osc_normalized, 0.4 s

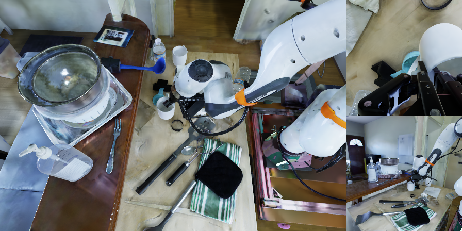R 525 -134 128, 28 -25 -93, 65 76 -1, 11. Camera 475 308 862, 4 -45 -89, -100 -9 0

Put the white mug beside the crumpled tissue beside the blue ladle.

[0.001, -0.002, 0.002, 0.000, 0.000, 0.000, 1.00]
